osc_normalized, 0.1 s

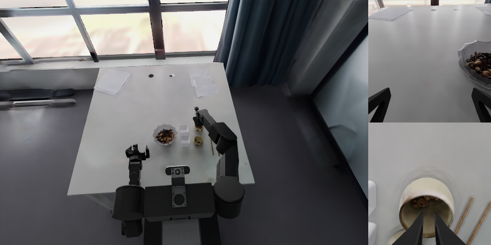R 622 -176 66, 10 2 -100, 25 -97 1, 14. L 433 254 125, 94 0 -34, -1 -100 -3, 99. Camera -176 -9 1321, 55 -3 -83, -6 -100 0

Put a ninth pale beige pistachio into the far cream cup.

[-0.021, 0.050, 0.035, 0.002, 0.001, -0.016, 0.71, 0.000, 0.000, 0.000, 0.000, 0.000, 0.000, -0.98]
